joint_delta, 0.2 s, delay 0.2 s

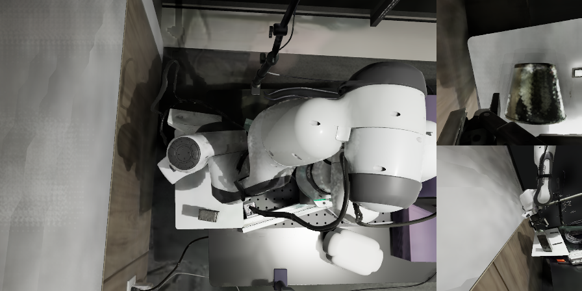R joints -3 -2 -4 -160 -20 154 -72, 363 -56 108, -5 -14 -99, -99 12 3, 89. Camera 307 88 1312, 0 -13 -99, -100 -2 0

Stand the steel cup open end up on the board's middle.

R554602553582198349869499
